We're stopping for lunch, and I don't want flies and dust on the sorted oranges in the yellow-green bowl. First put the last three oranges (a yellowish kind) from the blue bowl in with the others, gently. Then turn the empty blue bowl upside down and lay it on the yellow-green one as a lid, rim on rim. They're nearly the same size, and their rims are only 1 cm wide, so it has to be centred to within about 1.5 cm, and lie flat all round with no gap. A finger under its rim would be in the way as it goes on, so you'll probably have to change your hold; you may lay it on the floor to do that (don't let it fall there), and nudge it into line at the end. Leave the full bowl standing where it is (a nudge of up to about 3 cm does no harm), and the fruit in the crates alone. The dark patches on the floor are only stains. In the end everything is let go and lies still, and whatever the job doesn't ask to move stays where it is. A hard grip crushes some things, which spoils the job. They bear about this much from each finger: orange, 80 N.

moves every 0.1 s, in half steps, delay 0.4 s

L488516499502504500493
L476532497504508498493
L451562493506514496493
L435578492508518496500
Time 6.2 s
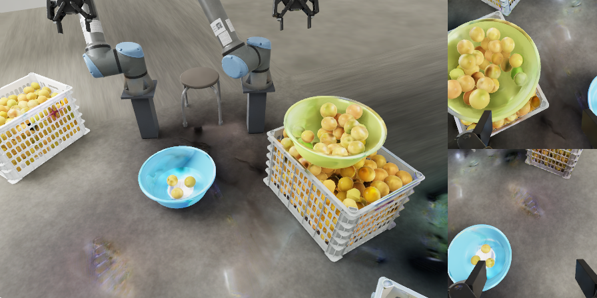C542 R374595501503586449400502497088 L558601508504588453400502495087

L417602489512524495500
L411612489514528495500
L405622488514530493500
L403620490514528493500
L403622488514528493500
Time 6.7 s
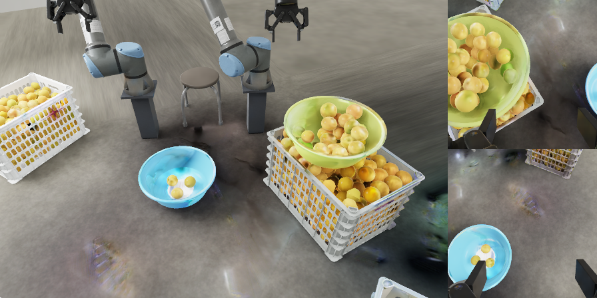C542 R374595501503586449400502497088 L547614506501590457400504507081

L405622488514528495500
L405622488514530495500
L405620490514528493500
L403622490514528493500
L405622490514528493500
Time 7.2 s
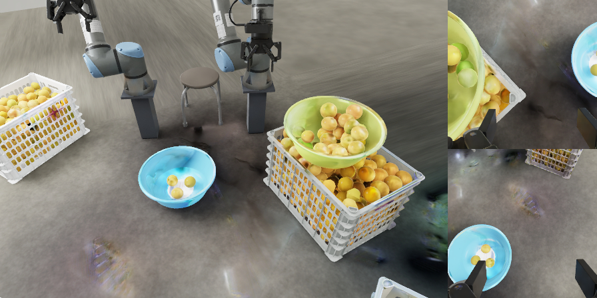C542 R374595501503586449400502497088 L525642503497594467405507530081

L405622490514530493500
L405620490514530493500
L403622490514528493500
L405620490514528493500
L405620486514528493500
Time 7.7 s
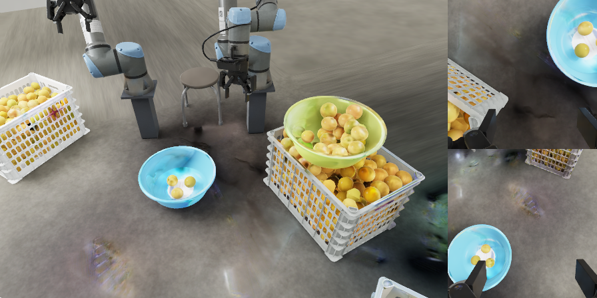C542 R374595501503586449400502497088 L503669501495598478415507552081

L405618486514530493500
L405620486514530495500
L405620488512530495500
L405620488510524495500
L403620488510520495500
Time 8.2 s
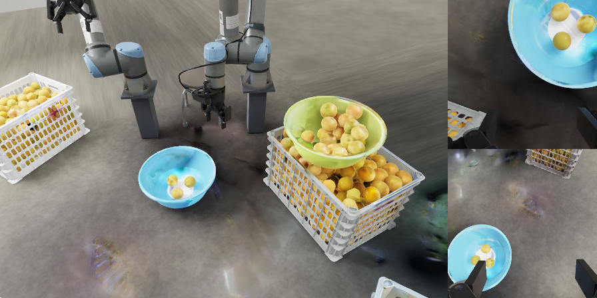C542 R374595501503586449400502497088 L482697498497599490429505570081

L409620487508514496500
L411622487506510498500
L437626492
L462630494
L488626501
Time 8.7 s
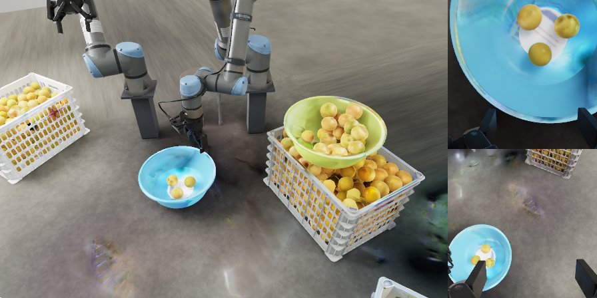C542 R374595501503586449400502497088 L460724495499600499444500583081

L492618500
L498590500
L498568500
L498534500
L498516500
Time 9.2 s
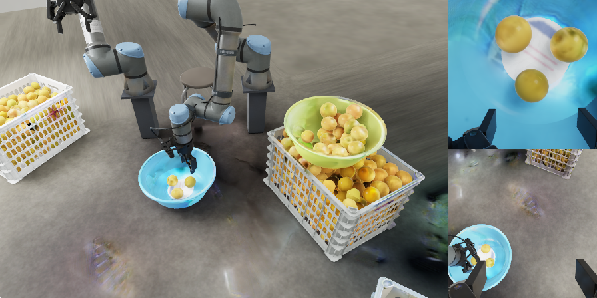C542 R374595501503586449400502497088 L452752494500600500445500584081

hold
hold
hold
L498508500
L498516500
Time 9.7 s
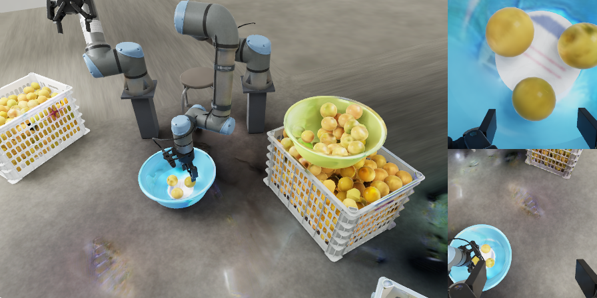C542 R374595501503586449400502497088 L451761494500600500445500584081

L498520498
L498520498
L498520498
L500520500
L500522500
L500522500
L500522498
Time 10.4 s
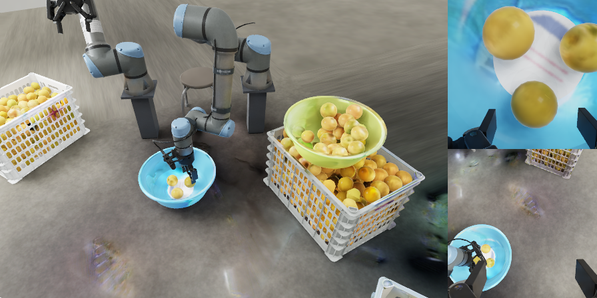C542 R374595501503586449400502497088 L451765494500600500445500584081

L500520500
L500520500
L500518500
L500510498
hold
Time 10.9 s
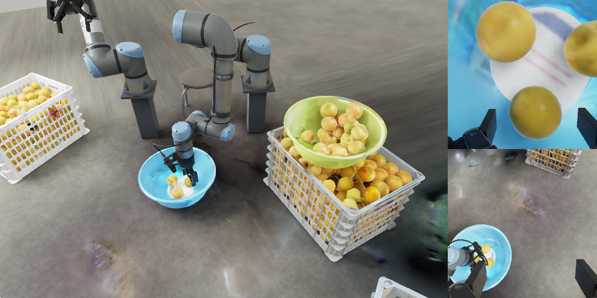C542 R374595501503586449400502497088 L451770494500600500445500584081

hold
hold
L500500500500502500460
L500498500500502500460
L500498500500502500460
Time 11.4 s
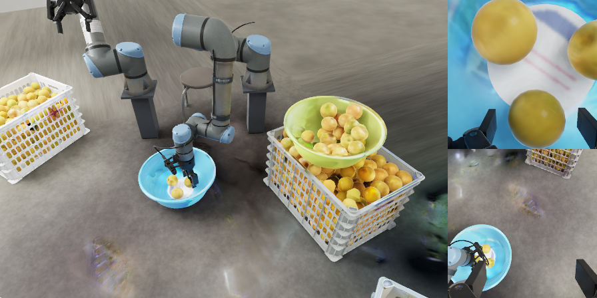C542 R374595501503586449400502497088 L451772494500600500445500584081

L500498500500500500460
L500496500500500500460
L500496500500500500460
L500498500500500500460
L500500500500500500460
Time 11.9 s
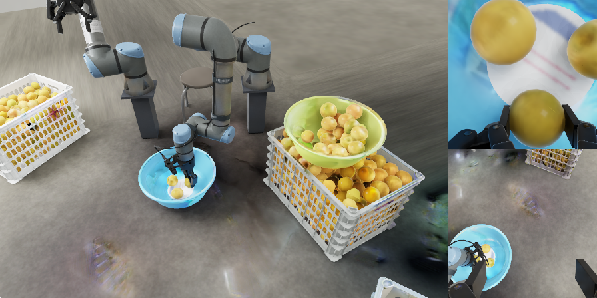C542 R374595501503586449400502497088 L451772494500600500446500584050

L500480500
L500460500
L500420500
L500398500
L500374500
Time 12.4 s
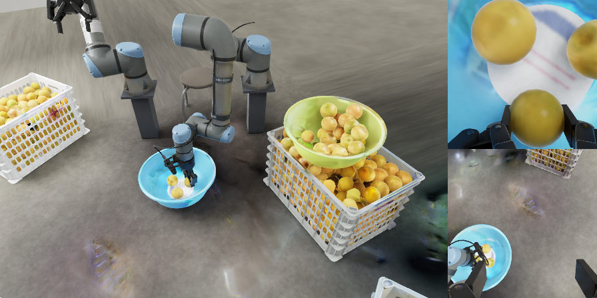C542 R374595501503586449400502497088 L451771494500600500446500584050

L502368500
L510360499
L518360497
L554374495500504500490
L582388493500508498490
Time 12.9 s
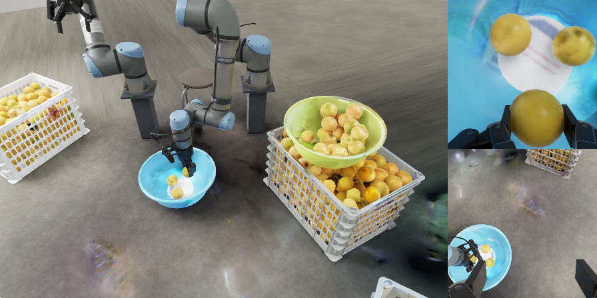C542 R374595501503586449400502497088 L451748494500600501446500584050

L608400494500510498490
L612402493500510498490
L616406493500510500490
L614406491500510500490
L614406491500510500490
